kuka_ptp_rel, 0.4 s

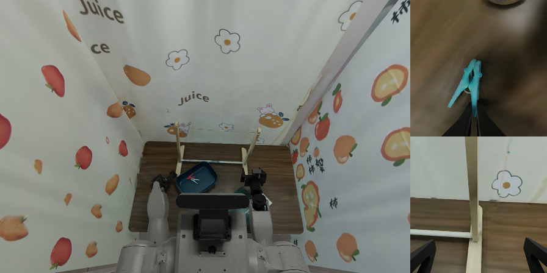R joints 31 -4 -2 126 -3 -26 1, 450 -234 159, 94 2 -34, 3 -100 1, 89. L joints -18 2 6 -114 -82 36 74, 405 297 16, 32 11 -94, -70 -64 -31, 5. Camera 45 13 1304, 47 2 -88, 2 -100 -1

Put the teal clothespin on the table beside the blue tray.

R: GRIP(88.8)
L: PTP_REL {A1 0.56, A2 0.38, A3 -1.08, A4 -1.14, A5 -4.22, A6 1.59, A7 3.42}
L: GRIP(19.2)
